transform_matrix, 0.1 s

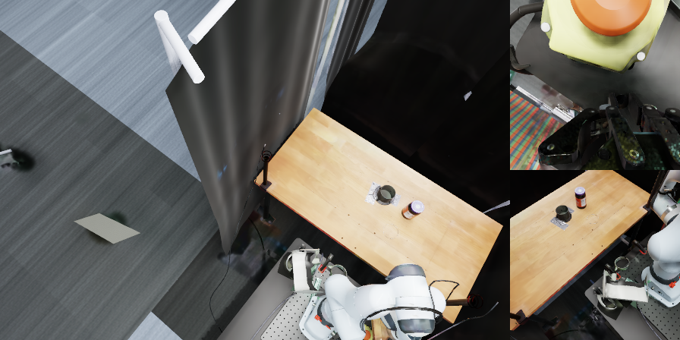R 99 -242 -1, -6 6 -100, 76 64 -1, 18. Camera -253 241 1870, 28 25 -93, 66 -75 0
matrix: -0.642 0.764 -0.059 0.099 0.762 0.645 0.061 -0.242 0.085 -0.005 -0.996 -0.001; gripper: 0.018

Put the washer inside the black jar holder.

matrix: -0.636 0.769 -0.073 0.105 0.763 0.640 0.095 -0.249 0.120 0.005 -0.993 0.047; gripper: 0.000
